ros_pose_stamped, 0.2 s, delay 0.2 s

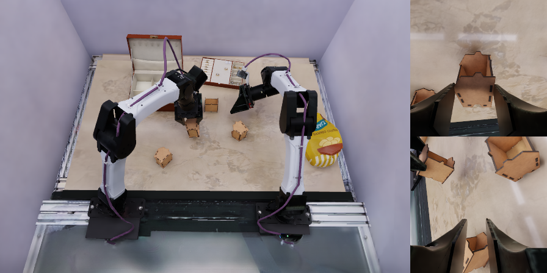R 403 -121 79, -12 91 -40, 67 -22 -71, 25. L 324 50 107, 22 -8 -97, 7 -99 10, 51. Camera -193 -7 960, 47 0 -88, 3 -100 2
right_pose: {position: {x: 0.4034, y: -0.1208, z: 0.0794}, orientation: {x: -0.766, y: -0.333, z: -0.153, w: 0.528}}
right_gripper: {position: 0.0248}
left_pose: {position: {x: 0.3239, y: 0.0495, z: 0.1068}, orientation: {x: 0.992, y: 0.039, z: 0.111, w: 0.046}}
left_gripper: {position: 0.0506}

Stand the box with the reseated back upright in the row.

right_pose: {position: {x: 0.3443, y: -0.1294, z: 0.1613}, orientation: {x: -0.856, y: -0.119, z: 0.060, w: 0.499}}
right_gripper: {position: 0.0234}
left_pose: {position: {x: 0.3062, y: -0.0196, z: 0.1730}, orientation: {x: 0.916, y: -0.267, z: 0.215, w: 0.210}}
left_gripper: {position: 0.0094}
